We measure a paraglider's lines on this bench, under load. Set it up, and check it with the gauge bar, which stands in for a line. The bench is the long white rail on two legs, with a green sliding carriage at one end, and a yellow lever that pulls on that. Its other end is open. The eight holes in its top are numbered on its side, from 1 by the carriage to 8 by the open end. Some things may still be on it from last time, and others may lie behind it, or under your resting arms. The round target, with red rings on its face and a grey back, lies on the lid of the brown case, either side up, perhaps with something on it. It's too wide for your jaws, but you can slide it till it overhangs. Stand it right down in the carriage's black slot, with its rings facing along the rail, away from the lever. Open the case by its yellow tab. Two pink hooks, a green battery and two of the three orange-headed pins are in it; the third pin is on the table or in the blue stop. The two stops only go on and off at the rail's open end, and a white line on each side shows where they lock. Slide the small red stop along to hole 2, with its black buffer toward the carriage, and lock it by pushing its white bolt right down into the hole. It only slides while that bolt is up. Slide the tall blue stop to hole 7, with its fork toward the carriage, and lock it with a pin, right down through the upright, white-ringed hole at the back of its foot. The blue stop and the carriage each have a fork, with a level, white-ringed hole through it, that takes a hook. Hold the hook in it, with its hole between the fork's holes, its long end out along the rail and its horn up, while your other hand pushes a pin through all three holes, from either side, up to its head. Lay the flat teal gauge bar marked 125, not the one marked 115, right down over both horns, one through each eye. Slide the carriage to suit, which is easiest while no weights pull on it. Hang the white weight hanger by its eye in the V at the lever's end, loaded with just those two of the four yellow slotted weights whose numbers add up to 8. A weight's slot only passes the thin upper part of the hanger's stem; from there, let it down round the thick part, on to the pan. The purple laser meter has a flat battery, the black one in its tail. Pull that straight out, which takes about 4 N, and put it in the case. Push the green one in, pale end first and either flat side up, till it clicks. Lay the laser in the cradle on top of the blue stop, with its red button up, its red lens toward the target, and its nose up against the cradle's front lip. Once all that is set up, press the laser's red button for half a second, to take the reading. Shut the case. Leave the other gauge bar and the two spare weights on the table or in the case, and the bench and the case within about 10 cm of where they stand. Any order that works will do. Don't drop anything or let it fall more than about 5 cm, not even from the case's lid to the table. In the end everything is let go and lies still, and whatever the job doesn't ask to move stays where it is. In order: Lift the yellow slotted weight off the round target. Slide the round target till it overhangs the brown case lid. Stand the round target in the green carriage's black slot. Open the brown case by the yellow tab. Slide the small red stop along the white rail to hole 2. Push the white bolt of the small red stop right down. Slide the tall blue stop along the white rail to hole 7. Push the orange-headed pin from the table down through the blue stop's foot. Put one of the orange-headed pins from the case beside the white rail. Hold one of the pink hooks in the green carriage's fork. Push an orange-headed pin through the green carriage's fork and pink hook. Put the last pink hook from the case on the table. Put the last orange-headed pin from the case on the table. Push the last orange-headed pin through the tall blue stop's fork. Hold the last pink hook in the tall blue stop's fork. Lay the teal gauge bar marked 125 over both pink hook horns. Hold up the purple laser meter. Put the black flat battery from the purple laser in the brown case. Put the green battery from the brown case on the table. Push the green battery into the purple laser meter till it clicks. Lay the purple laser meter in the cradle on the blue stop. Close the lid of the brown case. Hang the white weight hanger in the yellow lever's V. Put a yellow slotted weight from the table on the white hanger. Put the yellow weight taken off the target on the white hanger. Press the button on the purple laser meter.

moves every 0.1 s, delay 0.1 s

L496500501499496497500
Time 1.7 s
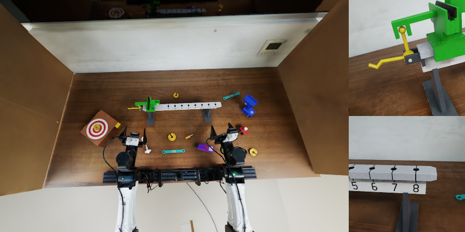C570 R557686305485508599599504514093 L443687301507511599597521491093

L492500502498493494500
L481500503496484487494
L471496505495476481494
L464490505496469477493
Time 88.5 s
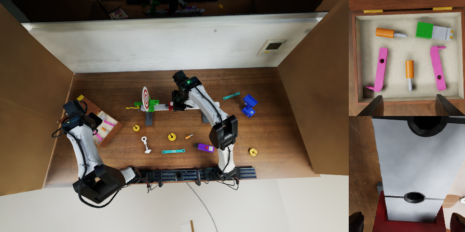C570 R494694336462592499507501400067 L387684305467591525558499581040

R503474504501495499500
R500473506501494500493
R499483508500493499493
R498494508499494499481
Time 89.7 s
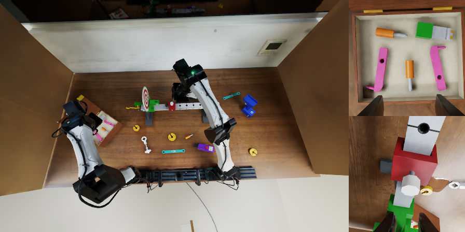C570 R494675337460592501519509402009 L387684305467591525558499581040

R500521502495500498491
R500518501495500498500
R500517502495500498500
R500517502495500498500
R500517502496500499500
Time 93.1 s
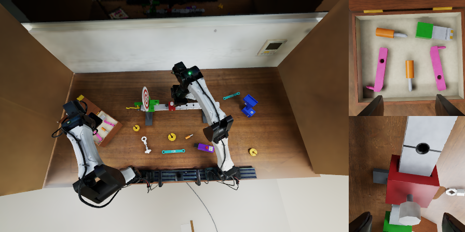C570 R494681338462592496519504402054 L387684305467591525558499581040

R500509499499504501510
R500517497497506501510
R501521495495507501505
R501521495495508500500
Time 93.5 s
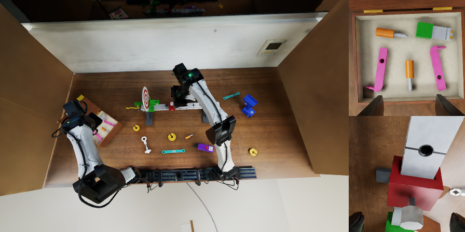C570 R493684338460592498517505402068 L387684305467591525558499581040

R501519496495507500500
R501515497496506500500
R501512498497505500500
R501510498498505500500
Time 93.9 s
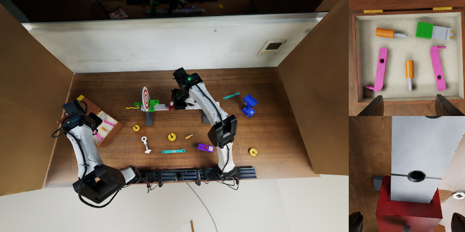C570 R493691337459591497512502401069 L387684305467591525558499581040

R501509499498504500500
R501509499498504499500
R501510499499504499500
R501509499499503499500
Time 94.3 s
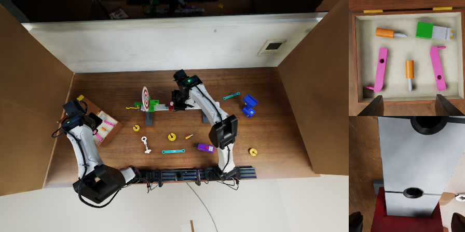C570 R493694337459591498509502400069 L387684305467591525558499581040

R502506499499503499500
R501503500
R501502500
hold
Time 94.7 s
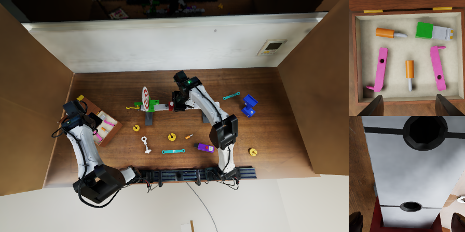C570 R493695337459591498508502400069 L387684305467591525558499581040

R501502500
R501502500
R502501500
hold
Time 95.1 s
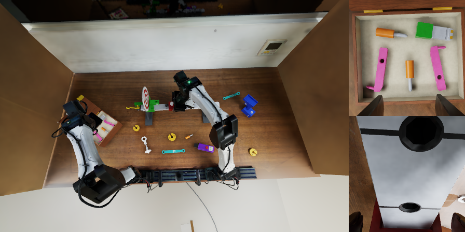C570 R494695337459591498507501400069 L387684305467591525558499581040

hold
hold
R501501501500500499495
R500501500500500500495
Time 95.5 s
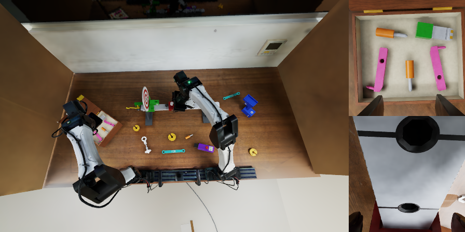C570 R494695337459591498506501400068 L387684305467591525558499581040

R500501500500500500494
R500500500500500500494
R500500500500500500494
R500500500500500500494
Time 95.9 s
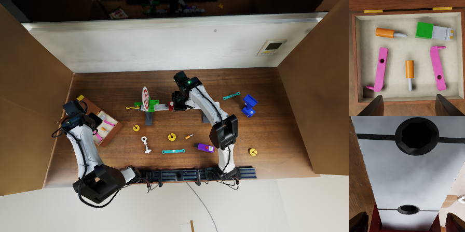C570 R494695337459591498506501400058 L387684305467591525558499581040

R500500500500500500494
R500500500500500500494
R500500500500500500494
R500500500500500500494
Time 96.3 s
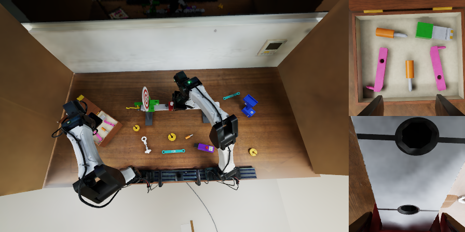C570 R494695337459591498506501400050 L387684305467591525558499581040

R500500500500500500494
R500500500500500500494
R500500500500500500495
R500500500500500500495
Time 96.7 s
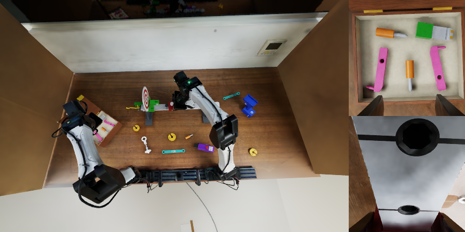C570 R494695337460591498506501400047 L387684305467591525558499581040

R500500500500500500507
hold
hold
hold
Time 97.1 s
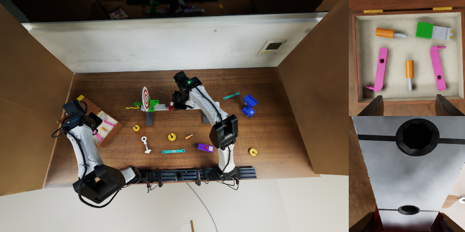C570 R494695337460591498506501400047 L387684305467591525558499581040

R502500500
R504500501
R505500500500501500500
R506500500
R506500500
R504500500
R502500500
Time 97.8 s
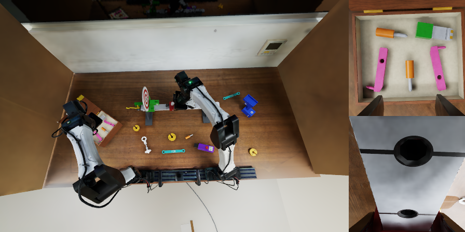C570 R495695337460591499505501400047 L387684305467591525558499581040

hold
hold
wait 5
R500500500500500500514
hold
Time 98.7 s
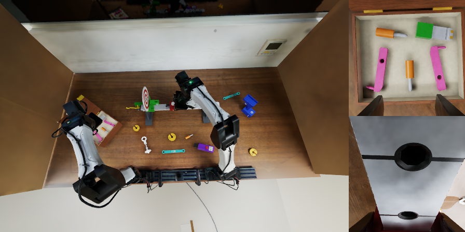C570 R496695337460591499505501400052 L387684305467591525558499581040

R500500500500500500496
R500500500500500500491
hold
hold
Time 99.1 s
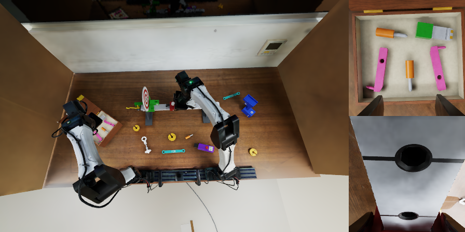C570 R496695337460591499505501400050 L387684305467591525558499581040

hold
hold
R500500500500500500518
R500500500500500500518
R500500500500500500509
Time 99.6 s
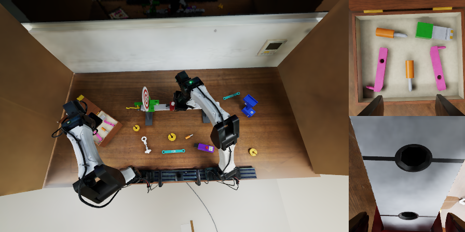C570 R496695337460591499505501400068 L387684305467591525558499581040

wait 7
R500496500
R500492500500499500500
R499481500500497500500
R497470503502495501500
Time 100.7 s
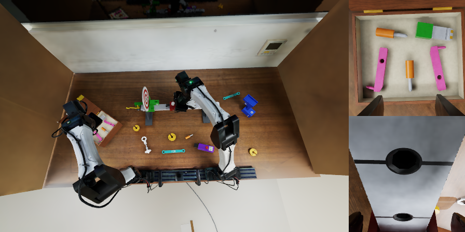C570 R496694336461592497505499400068 L387684305467591525558499581040

R493468509503493502500
R491477509502491501500
R490493509500491501479
R489503508499491500479
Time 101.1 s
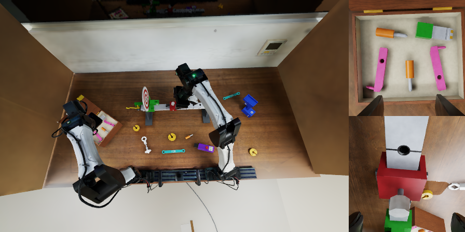C570 R496680336460592498511503401063 L387684305467591525558499581040

R489505506499493501484
R489503506501494502494
R491505505501495502482
R493508504500496501485
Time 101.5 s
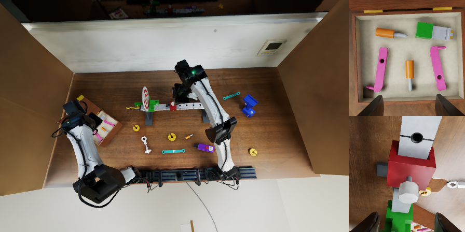C570 R495676337459591498517506402035 L387684305467591525558499581040

R494512503498497500474
R494512503497498500481
R494513503497498500483
R494514503497499500492
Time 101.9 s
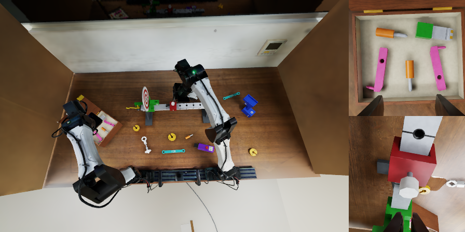C570 R495676337459591498518506402000 L387684305467591525558499581040

R495513502
R497507501
R497503501
R498500501
